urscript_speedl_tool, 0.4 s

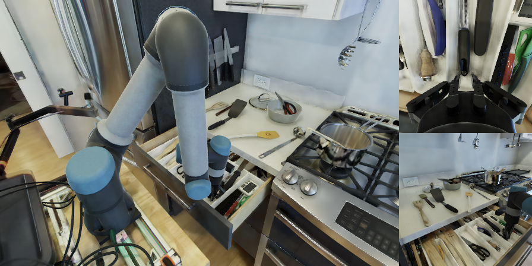R 18 758 605, -15 99 2, 76 13 -64, 28. Camera 632, -2 58 82, 100 3 0

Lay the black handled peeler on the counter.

speedl(in_tool([-0.002, 0.007, 0.001, -0.21, 0.00, 0.04]), a=5)
rq_move(171)
